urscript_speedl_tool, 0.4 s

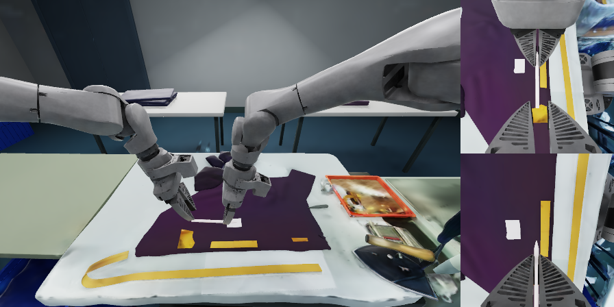R -21 534 407, -21 98 0, 1 1 -100, 7. L -135 488 403, 31 95 1, 1 0 -100, 31. Base. Camera 647, -1 54 84, 100 1 0

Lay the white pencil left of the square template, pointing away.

speedl(in_tool([-0.005, 0.006, 0.004, -0.01, 0.00, -0.01]), a=5) # right
rq_move(255) # right
speedl(in_tool([-0.001, -0.003, 0.002, 0.01, 0.00, -0.01]), a=5) # left
rq_move(189) # left
set_base([0.000, 0.000, 0.000])
